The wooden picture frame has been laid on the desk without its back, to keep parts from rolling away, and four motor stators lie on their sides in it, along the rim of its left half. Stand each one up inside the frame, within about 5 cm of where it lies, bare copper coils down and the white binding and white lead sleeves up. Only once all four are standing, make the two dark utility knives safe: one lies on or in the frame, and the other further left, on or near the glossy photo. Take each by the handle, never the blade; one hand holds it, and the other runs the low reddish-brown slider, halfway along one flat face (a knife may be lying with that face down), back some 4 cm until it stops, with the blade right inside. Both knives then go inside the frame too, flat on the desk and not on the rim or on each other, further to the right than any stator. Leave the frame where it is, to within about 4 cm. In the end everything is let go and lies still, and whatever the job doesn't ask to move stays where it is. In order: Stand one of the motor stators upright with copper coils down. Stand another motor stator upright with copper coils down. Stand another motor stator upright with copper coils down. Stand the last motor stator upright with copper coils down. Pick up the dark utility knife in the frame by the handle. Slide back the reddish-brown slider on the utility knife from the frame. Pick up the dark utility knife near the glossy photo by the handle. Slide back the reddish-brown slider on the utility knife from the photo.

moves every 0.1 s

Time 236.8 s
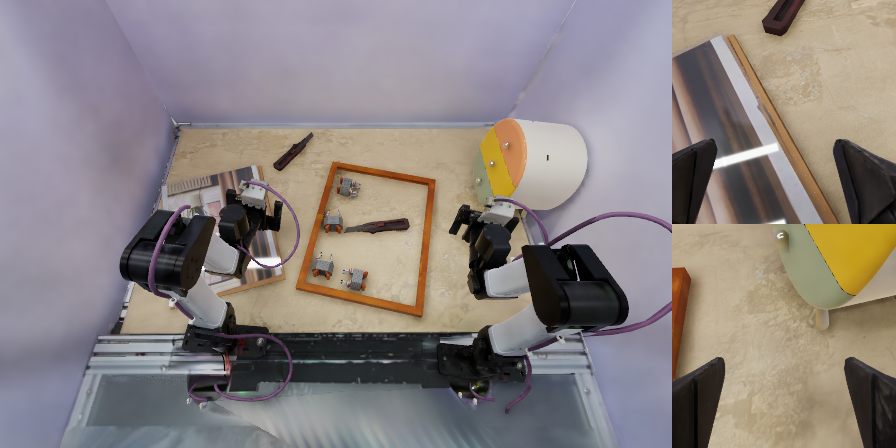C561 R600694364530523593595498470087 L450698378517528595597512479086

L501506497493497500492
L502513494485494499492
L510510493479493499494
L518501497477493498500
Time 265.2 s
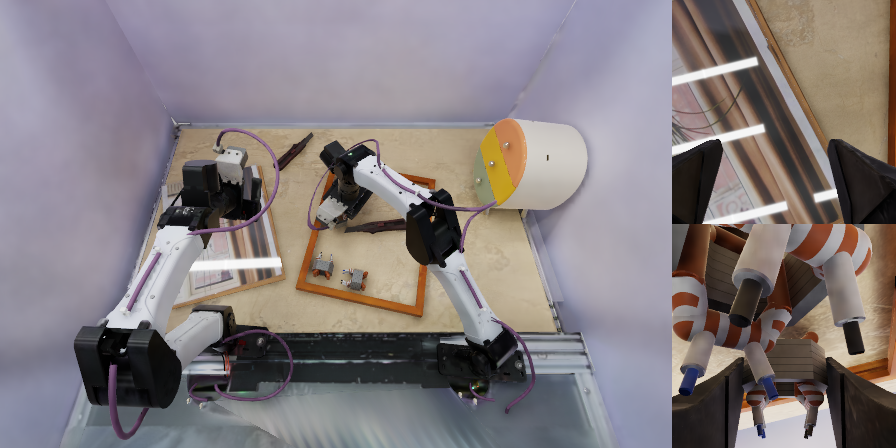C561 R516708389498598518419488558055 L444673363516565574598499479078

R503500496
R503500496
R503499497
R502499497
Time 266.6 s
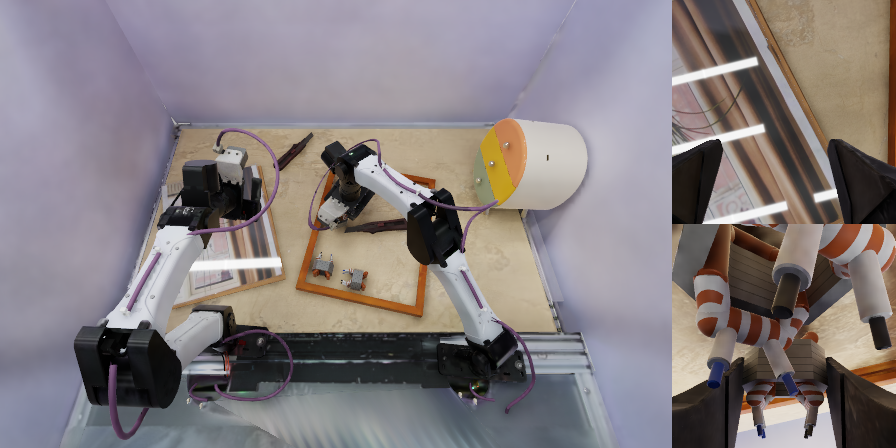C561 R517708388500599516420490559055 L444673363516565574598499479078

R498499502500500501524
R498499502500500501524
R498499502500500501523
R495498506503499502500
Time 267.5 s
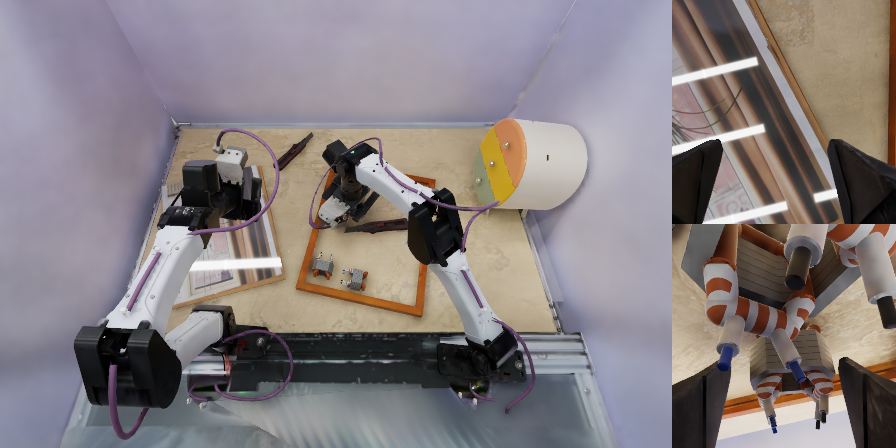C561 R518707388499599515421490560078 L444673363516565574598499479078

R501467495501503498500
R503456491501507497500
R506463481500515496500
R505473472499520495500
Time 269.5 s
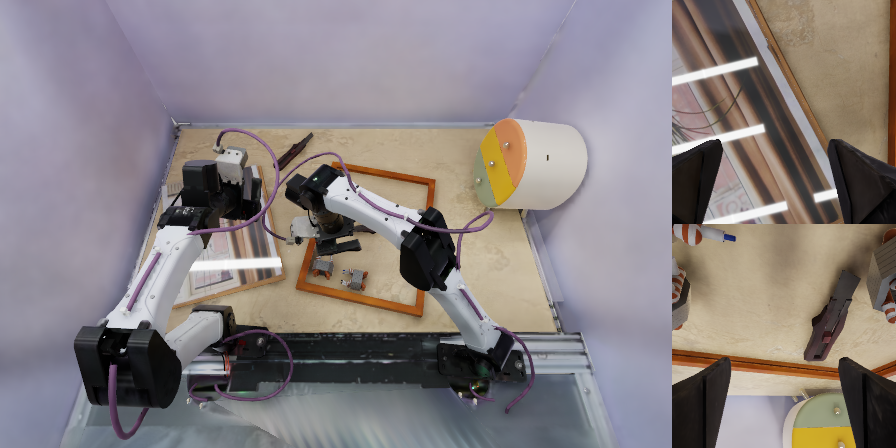C561 R513694347520598505487497599078 L444673363516565574598499479078

R507496452498521495500
R508496458497519495500
R508496457497518495500
R506494462498517496500
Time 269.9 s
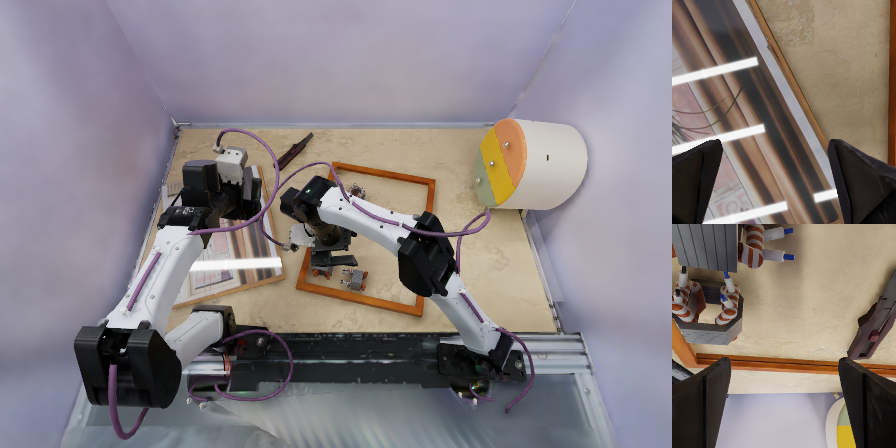C561 R513696337523597501504499600078 L444673363516565574598499479078

R508495463497516495500
R508494466497514495500
R509494473498510496500
R511493476498507495500
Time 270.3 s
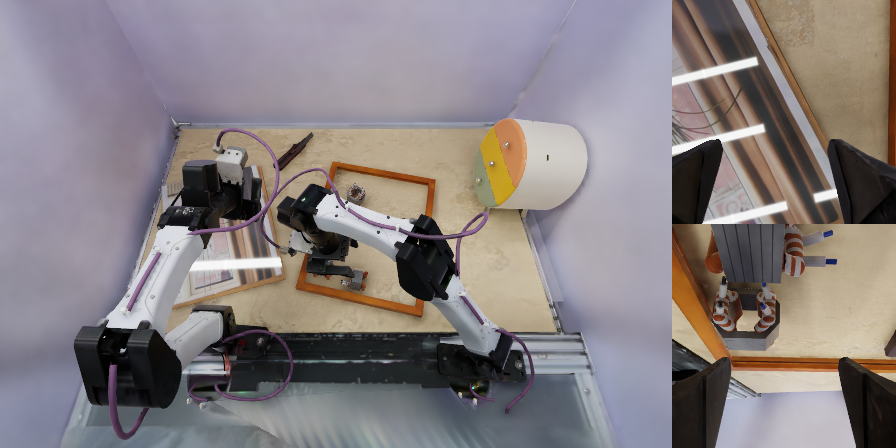C561 R512697331525597497516499599078 L444673363516565574598499479078

R512493478498505495500
R510492480498504496500
R510493479498504495500
R510493480498503495500
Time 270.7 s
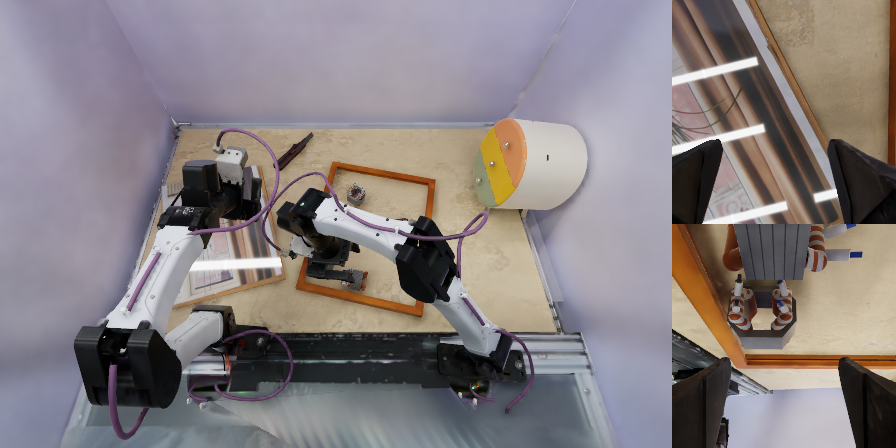C561 R512697328526596495520499598078 L444673363516565574598499479078

R511493480498503495500
R512493481498502495500
R512492484498501496500
R510491488498501496500
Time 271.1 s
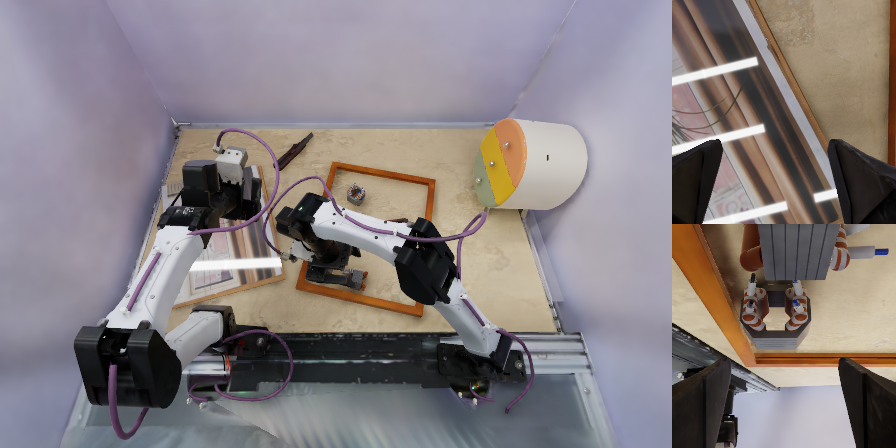C561 R513697325528596494522500597078 L444673363516565574598499479078

R509491490499500497500
R509491491499500497500
R509491491499500497500
R509492492499500497500
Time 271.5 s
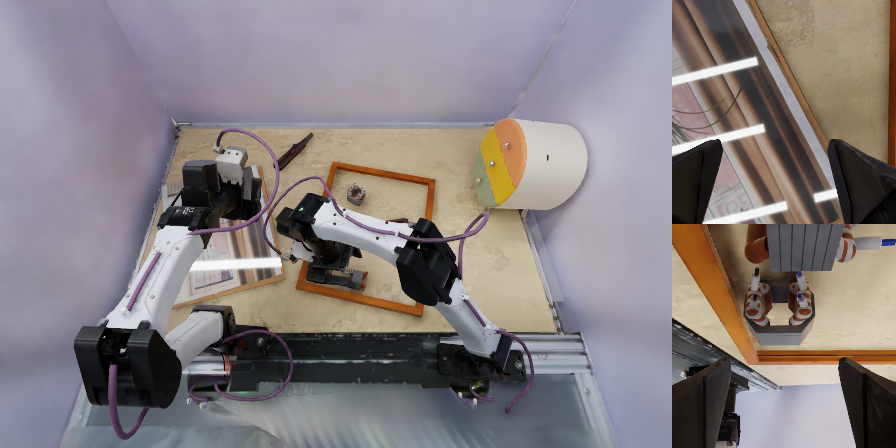C561 R513696324528596494523499597078 L444673363516565574598499479078

R508494493499500497500
R506497496
R503500498
R501502500
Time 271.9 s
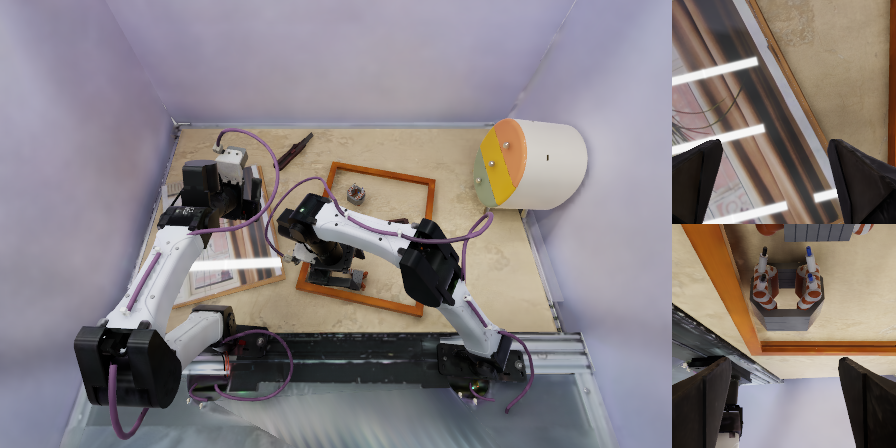C561 R515694322530595493523500597078 L444673363516565574598499479078

R500502501
R500502501
R500502501
R499502501
R499502501
R499502501
R499502501
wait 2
R495510503500500501500
R491517505501500502500
R490519505
R491524505
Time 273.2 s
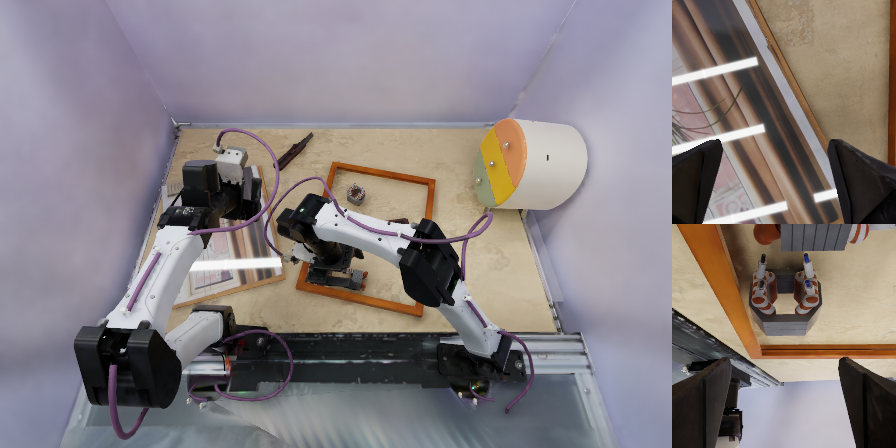C561 R514695323528596494523499597078 L444673363516565574598499479078

R495527503
R497527501
R499526500499500499500
R498522501
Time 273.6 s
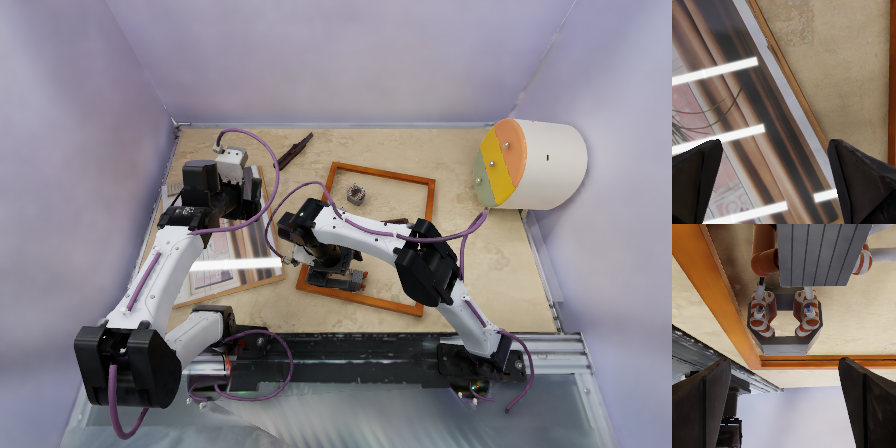C561 R514699323528596494523499597078 L444673363516565574598499479078

R498521501
R500522500499500498500
R501523500
R501522500
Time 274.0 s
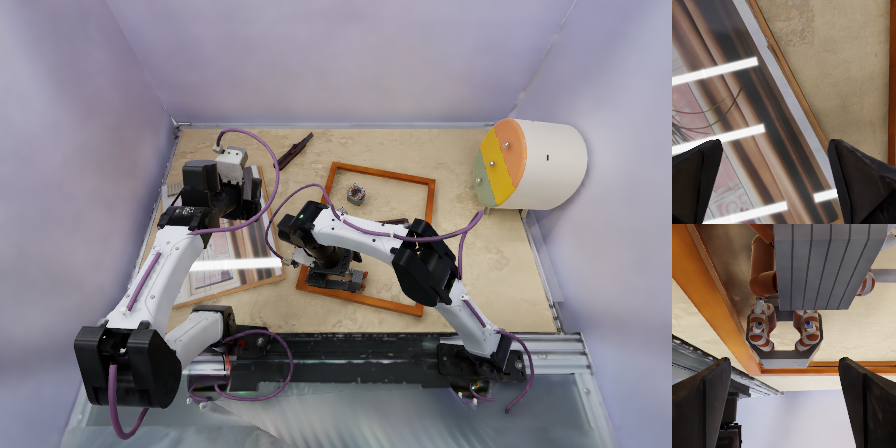C561 R514702323528596494523499597078 L444673363516565574598499479078

R501519500
R500515500
R499513500
R500512500
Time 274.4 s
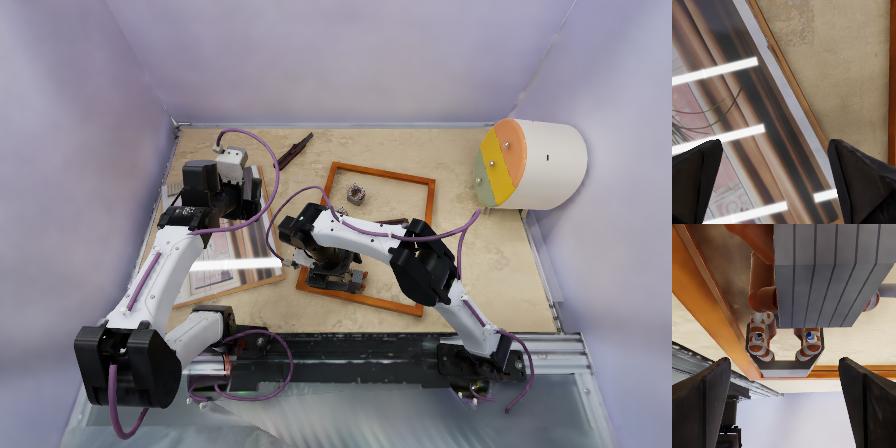C561 R514704323529596494523499597078 L444673363516565574598499479078

R500511500
R501508500
R500503500
hold
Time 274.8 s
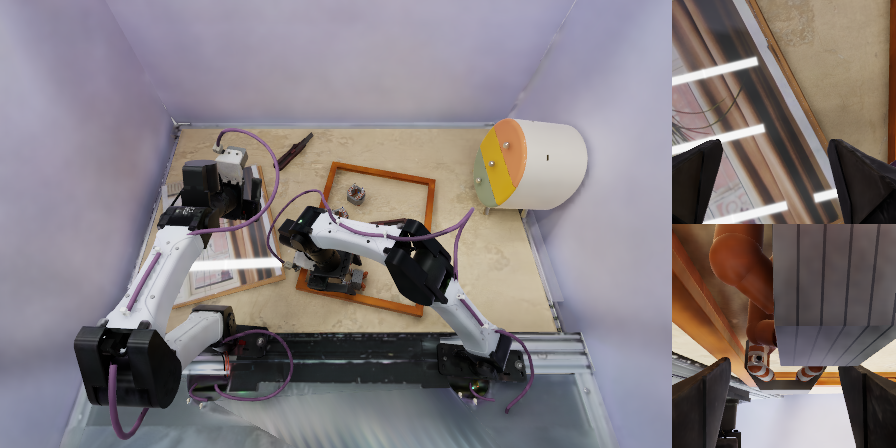C561 R514707323530595493523500597078 L444673363516565574598499479078

hold
hold
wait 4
R500499500500500500460
R500499500500500500460
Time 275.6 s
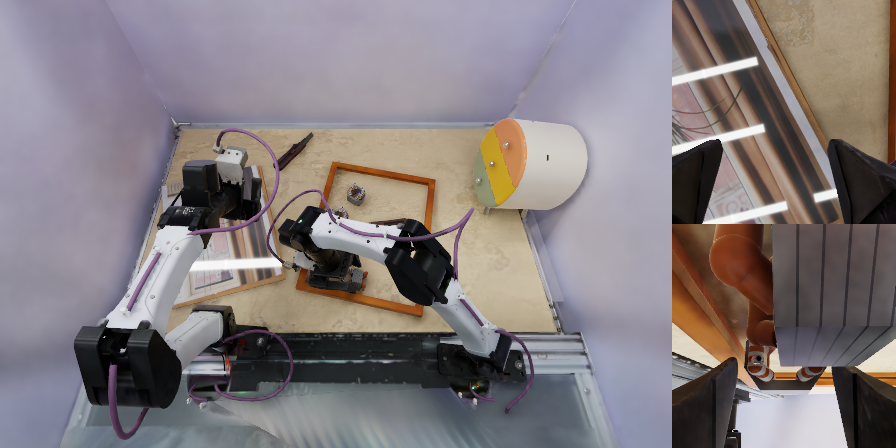C561 R514707323530595493523500597061 L444673363516565574598499479078

R500499500500500500460
R500498500500500500460
R500499500500500500460
R500499500500500500460
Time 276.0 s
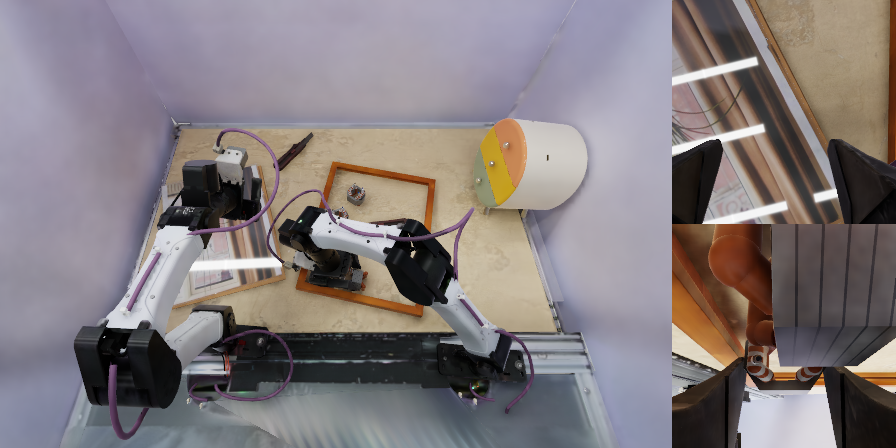C561 R514707323530595493523500597055 L444673363516565574598499479078

R496490502500499503490
R492481504501499506490
R489479507501498514490
R487477510502497522490
R488472512503496530490
R490468515504496534490
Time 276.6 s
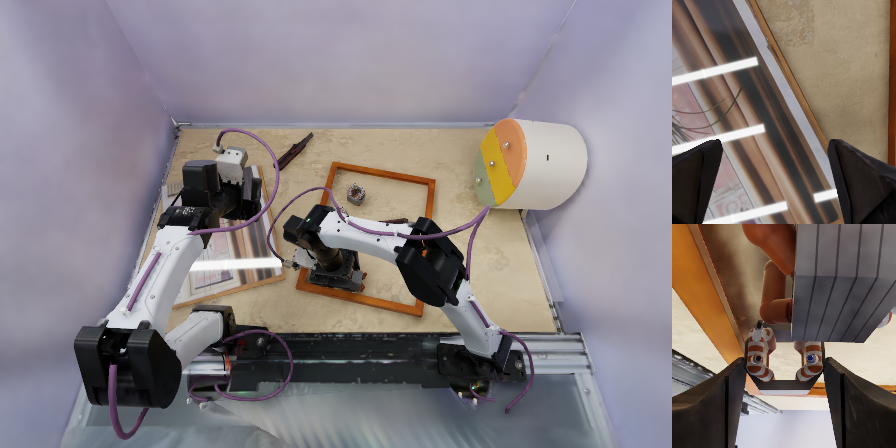C561 R513705322517598492521504598055 L444673363516565574598499479078

R490466519505497536490
R487469522507497536490
R485474519507497536490
R484477516507496536490
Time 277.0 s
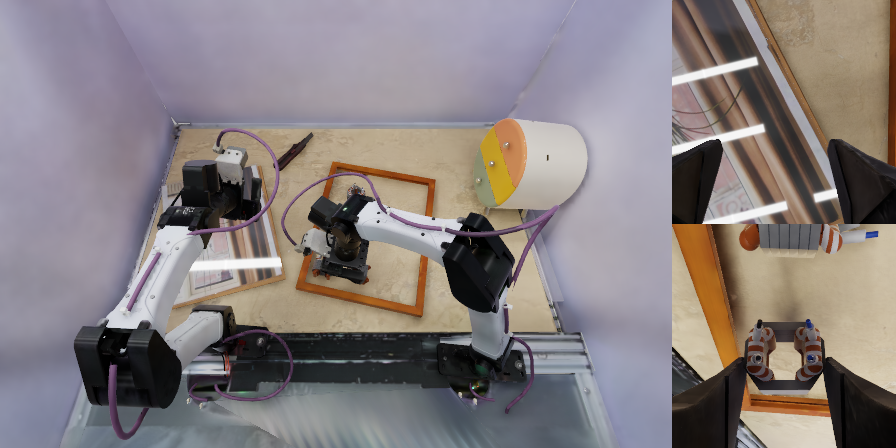C561 R515699326491599495521507598055 L444673363516565574598499479078

R482478515508495537490
R481475514509495538490
R478473516510495540490
R476471516511495541490
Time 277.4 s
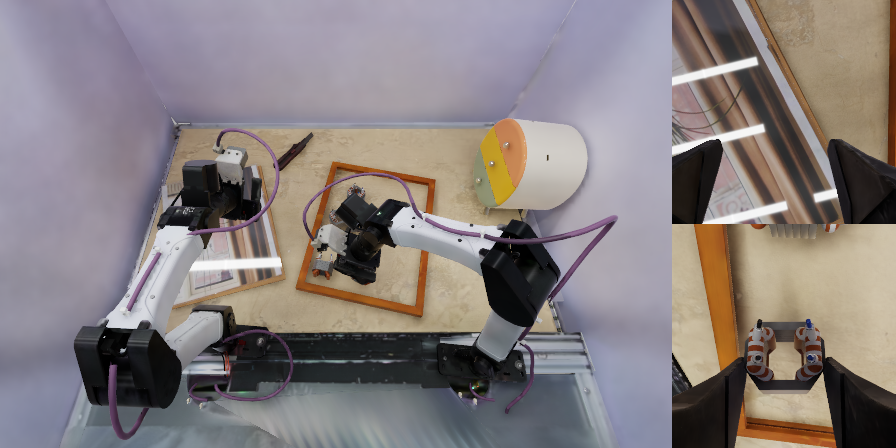C561 R517699325470595496519510598055 L444673363516565574598499479078

R476471516512494541490
R475470515513494541490
R475468515514493542490
R475466516515493542490
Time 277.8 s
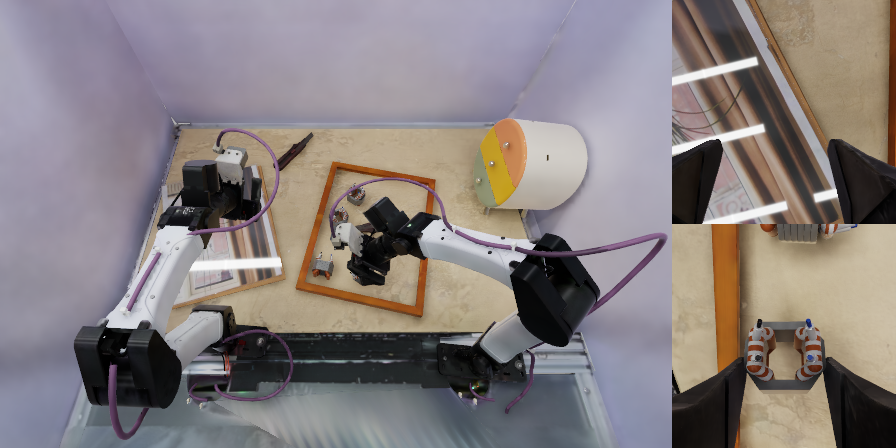C561 R519699325443582499516512598055 L444673363516565574598499479078

R475463517517492543490
R475460517519492543490
R475457517521491543490
R476454517522490543490
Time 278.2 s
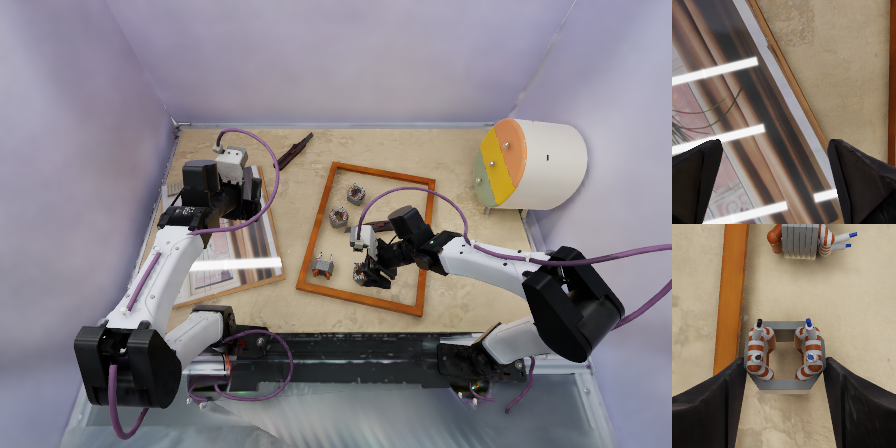C561 R519699325424565503512510599055 L444673363516565574598499479078

R480454517523490543490
R484456517524490542490
R489468514519492534490
R492478511515494526490
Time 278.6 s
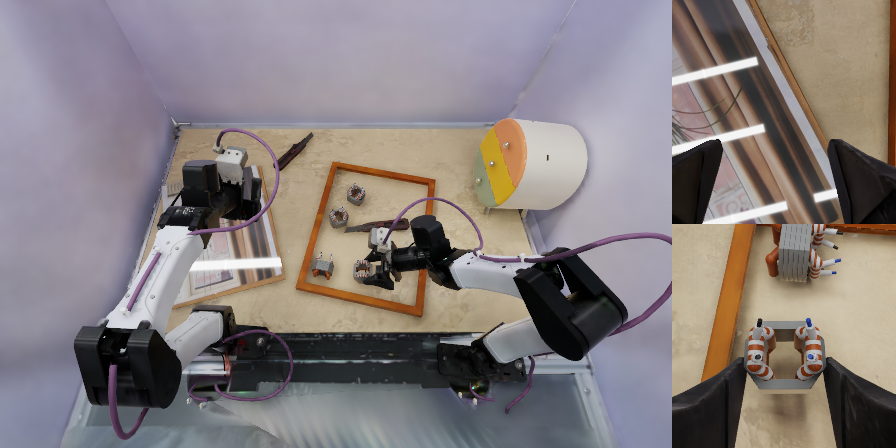C561 R520699326410543507510504599055 L444673363516565574598499479078

R494487509511495519490
R496489507509496514490
R494488507509496512490
R493487507509496511490
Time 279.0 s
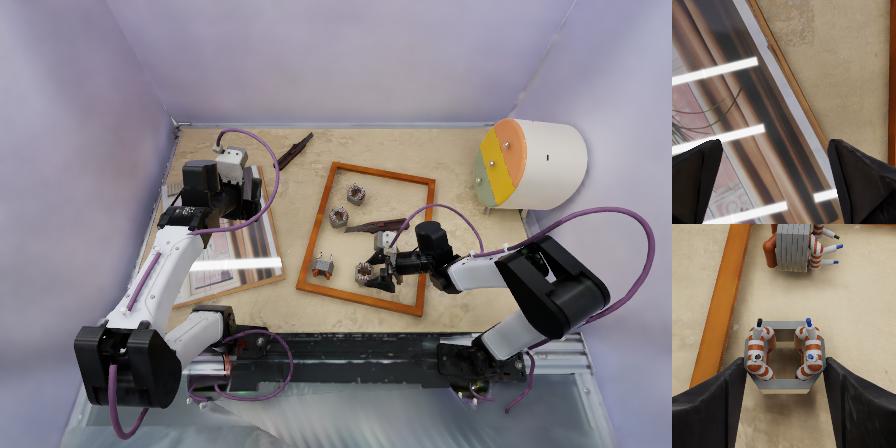C561 R521703326408538507510506599055 L444673363516565574598499479078

R492487506509495510490
R494489505508495509490
R494490505507496508490
R496493504506497507490
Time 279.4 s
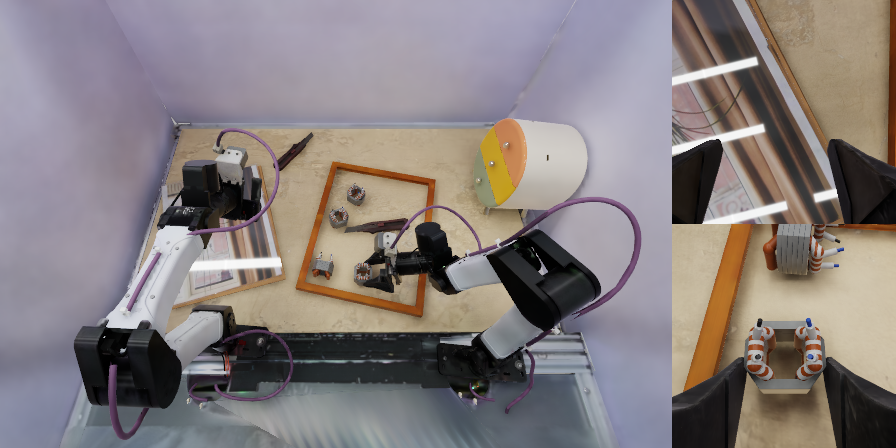C561 R520704326407536506508505600055 L444673363516565574598499479078

R497495503505497506490
R498497502504498505490
R498497502503498505490
R499496502503498504490
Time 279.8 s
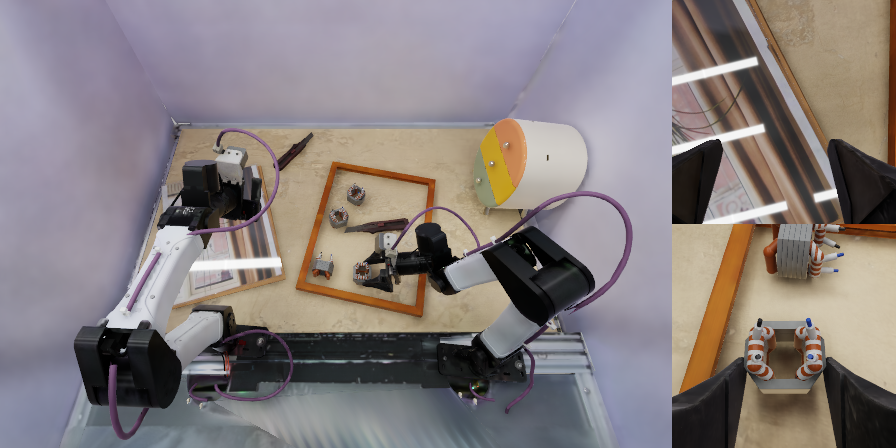C561 R520704326406533505507504600055 L444673363516565574598499479078

R499496502503499504490
R499496502502499503490
R499496501502499503490
R499496501502499503490
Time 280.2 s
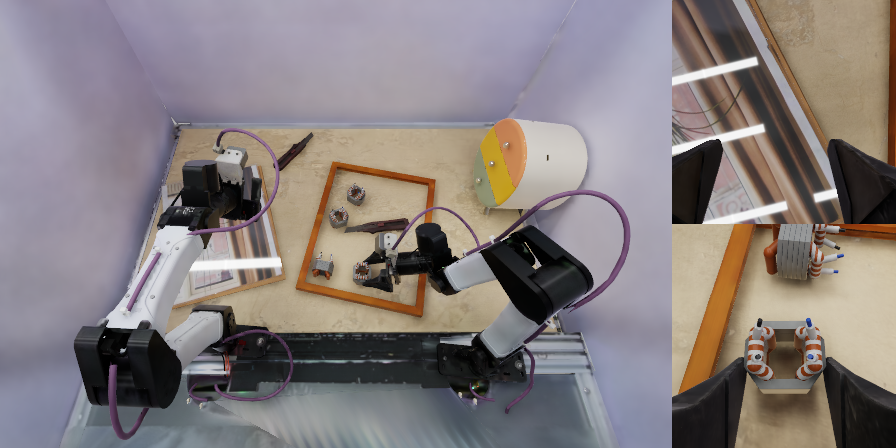C561 R520704326406533505507503600055 L444673363516565574598499479078

R499496501502499503490
R499496501502499502490
R499496501
R499496501
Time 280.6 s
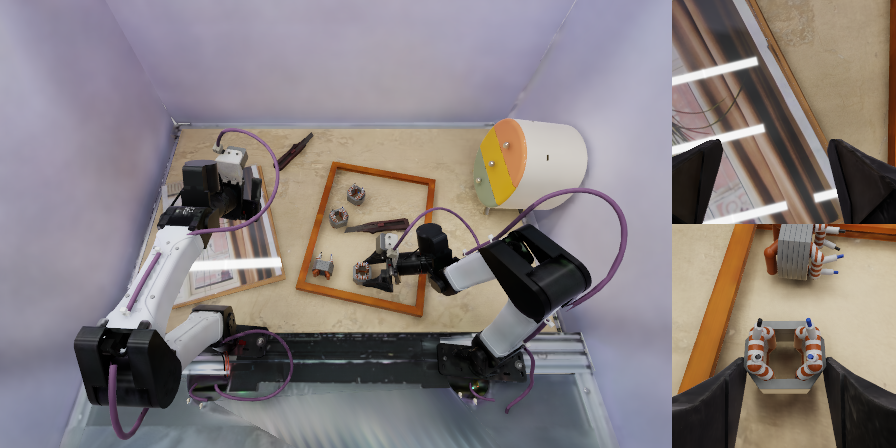C561 R520704326405532505506503600055 L444673363516565574598499479078

R499496502
R499496501
R499496501
R499497501502500501524
R499497501502500501524
R499497502502500501523
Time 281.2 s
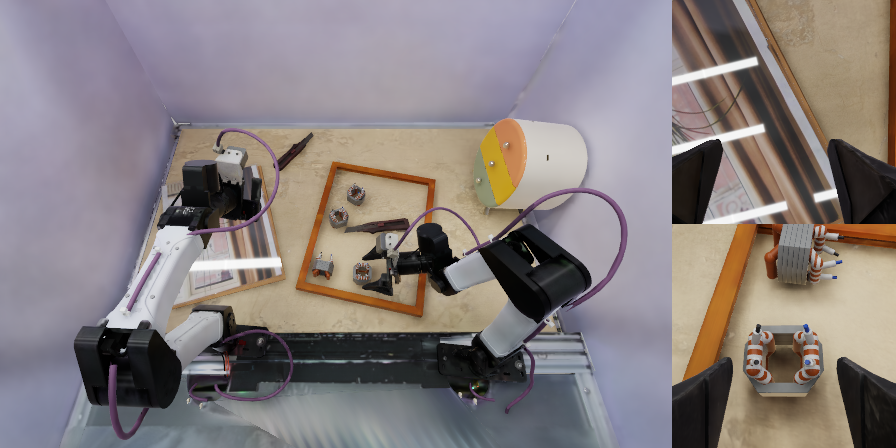C561 R519703327405530505505501600076 L444673363516565574598499479078

hold
R501502500
R501502500
R501502500
R505493498498500499500 L501507492494496501500
R509484497 L503513484488492502500
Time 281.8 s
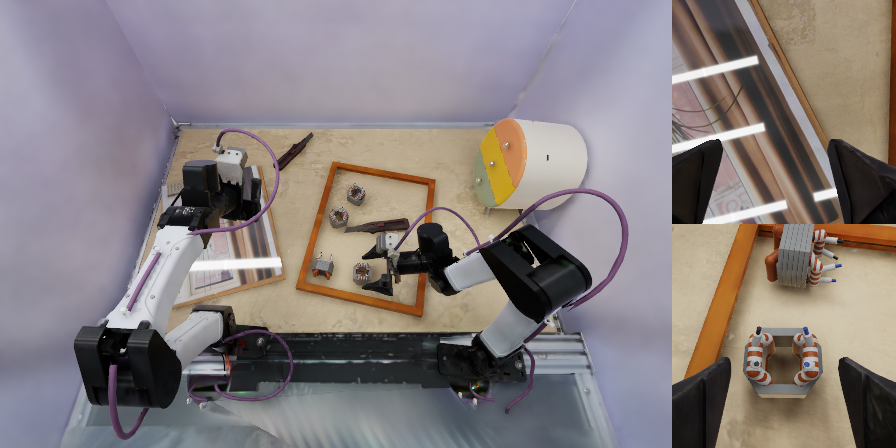C561 R520702327405530505506501600078 L444674362515567573598499481078

R516474498496504497500 L514518477482492503500
R520469499494507496500 L525519474478494503500
R517480498493506495500 L521512481483495503500
R518493498489509493500 L522509482484495503500
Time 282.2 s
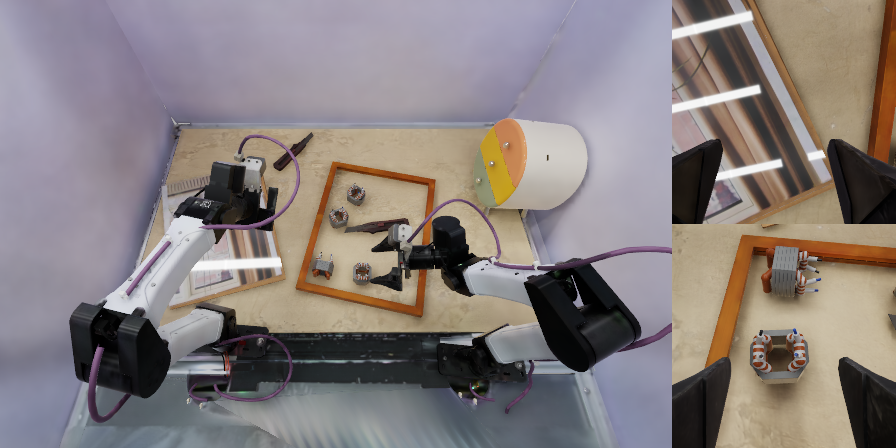C561 R524691327405530510511501599078 L452680355512580559598499482078

R520502500487513491500 L524509481484496503500
R519503503488514491500 L524507483485496502500
R524496507491518491500 L530509481483498502500
R527495508492520492500 L529510478482496502500
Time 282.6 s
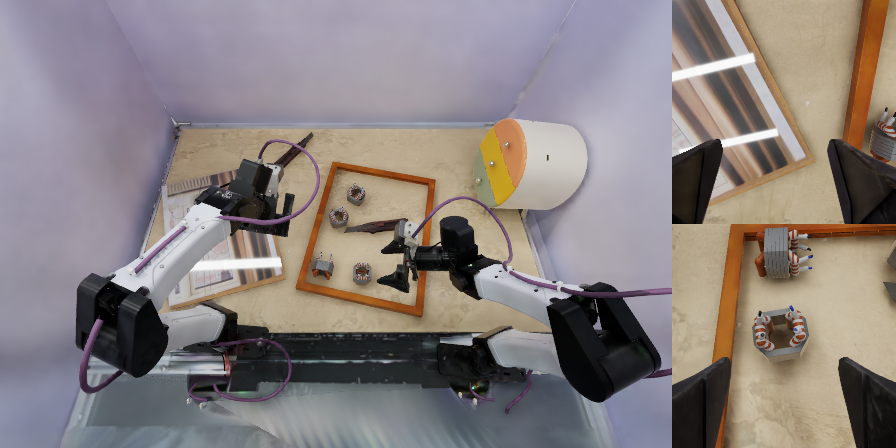C561 R529690327408536517521507598078 L460683350511587548598498481078

R527497508492519492500 L526508481483497503500
R529498508492520492500 L529510478482497503500
R531502506490521491500 L529510477482496504500
R528503506491519492500 L527508478483497503500
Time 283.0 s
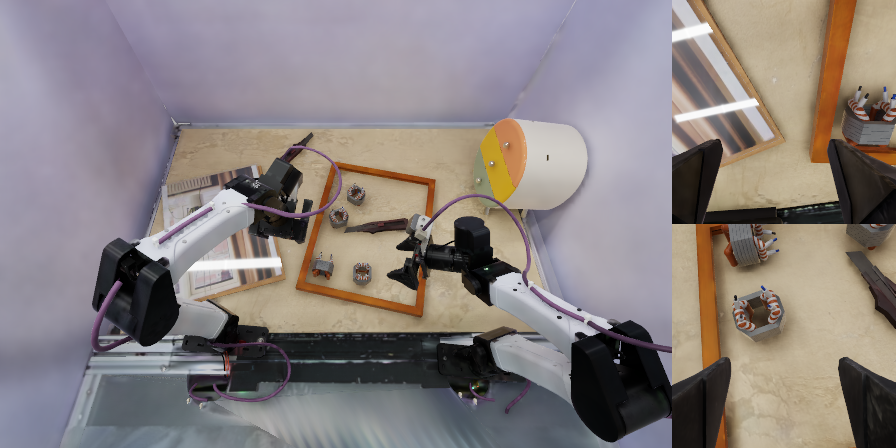C561 R537687329414541532538509592078 L469686344509594532598497481078

R530501506491520492500 L530509476482497503500
R531500507492521492500 L531509475481497503500
R529499507492520493500 L530508477482497503500
R531496508493521493500 L533510475481498504500
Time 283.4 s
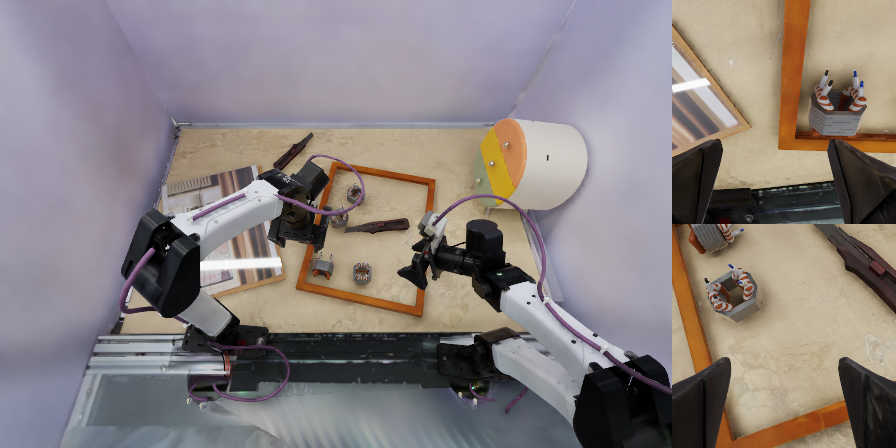C561 R545687330424547544554511583078 L480690340505598518598498482078

R532494509493522493500 L533510473481499504500
R529493509494519493500 L529508476483499504500
R533489511495521493500 L529510480485501504500
R537487511495524492500 L528510485488502504500
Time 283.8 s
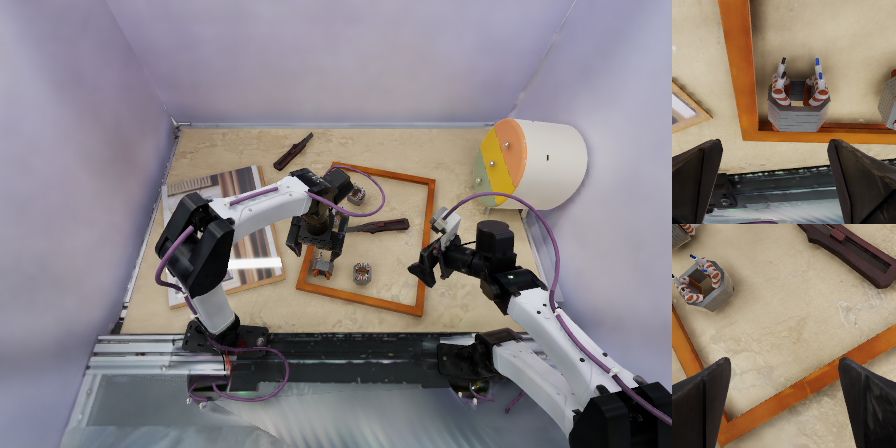C561 R554686331437554555571512570078 L491694334502600503598499480078

R542486511495527491500 L520506490491502503500
R545483511495529491500 L511503491493501503500
R546483511495529491500 L501498491495499502500
R546485510494529491500 L499496493496499502500
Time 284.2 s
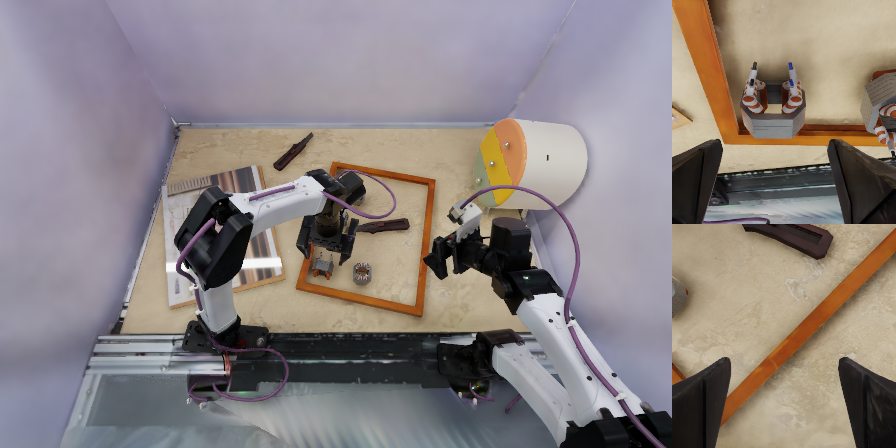C561 R566682334456560567586508550078 L495696333501600499598499478078

R535489507495522493500 L498497494496499502500
R532489505496520493500 L498497494497499502500
R529489504497518494500 L498498495497499502500
R529487505498518494500 L498500496
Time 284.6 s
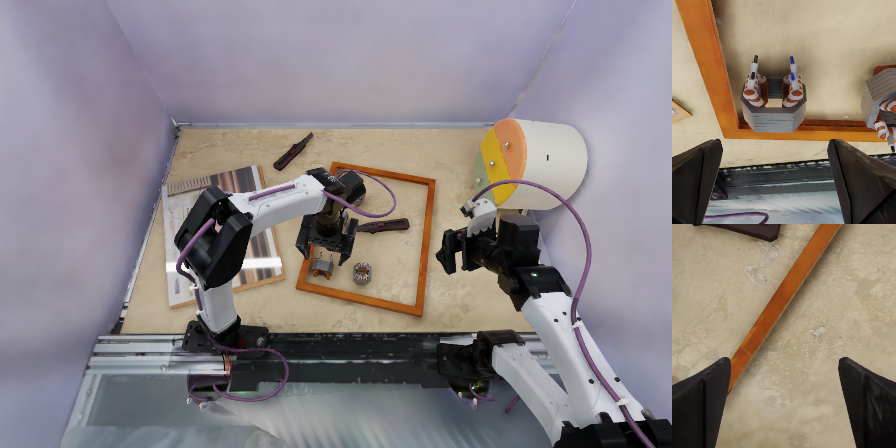C561 R573681335470565570593506535078 L495695333500600498598500479078

R525485506499516495500 L499500497
R521484507500513496500
R517484508501510497500
R515484508501508497500
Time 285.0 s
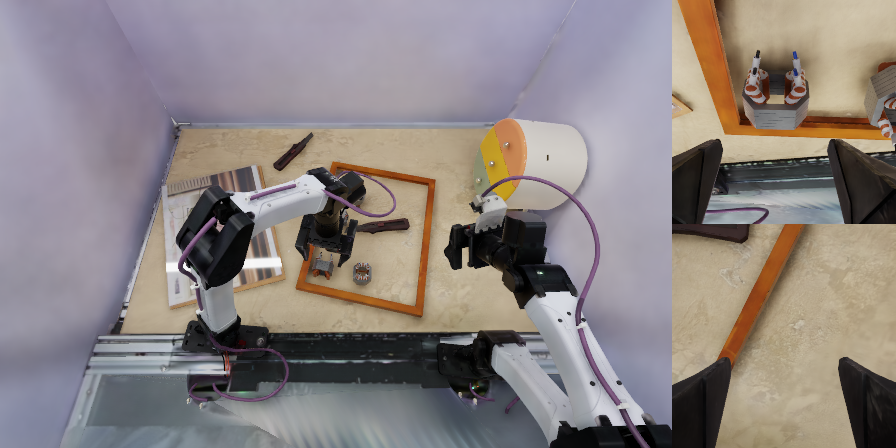C561 R579679335480566572597503524078 L494695332499600496598501480078

R513485508501507497500
R512485508501507497500
R512485509501507497500
R511487508501506498500
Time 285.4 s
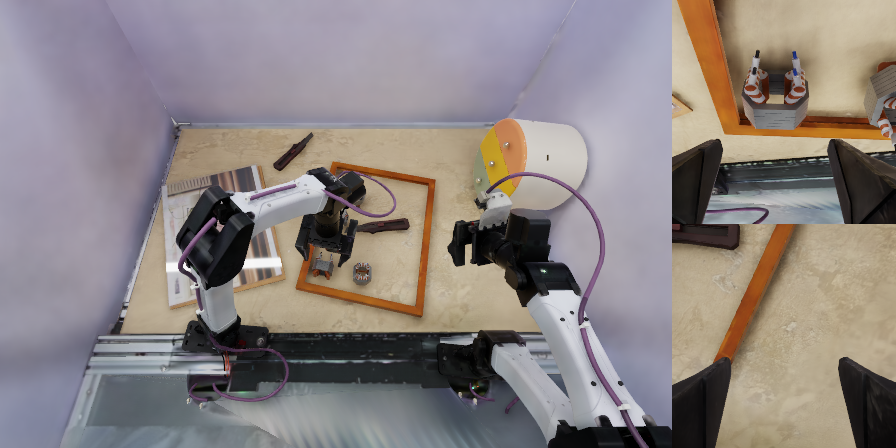C561 R580677336483566573598502521078 L494695332499600496598501480078

R509489507501505498500
R507491506501504498500
R505491505501504498500
R505491505501503498500
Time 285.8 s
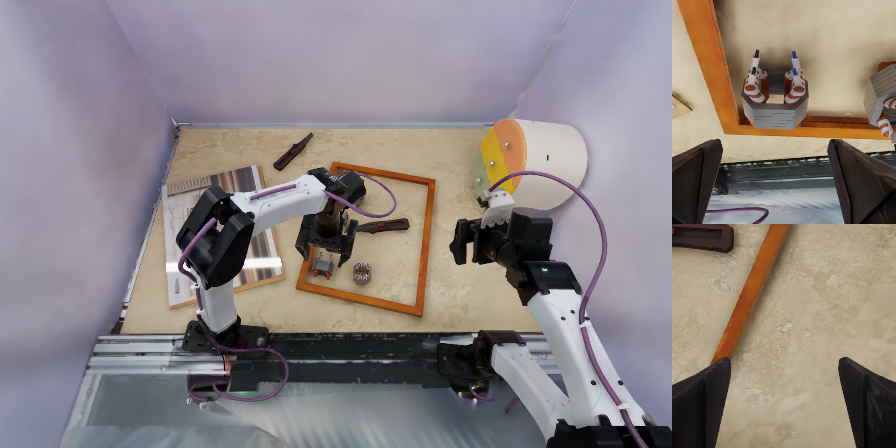C561 R581676337485566574598502518078 L494695332499600496598501480078

R505491505501503498500
R503492505
R502495503
hold
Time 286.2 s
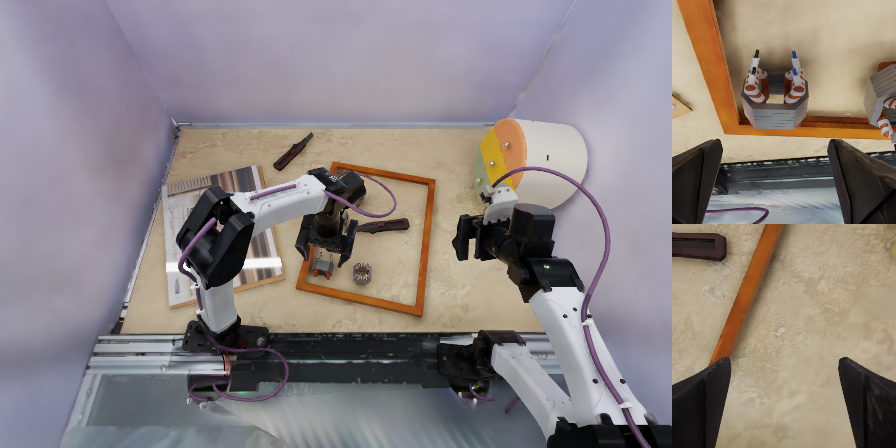C561 R583674338488565575599500516078 L494695332499600496598501480078

hold
hold
hold
hold
L501509502501501499500
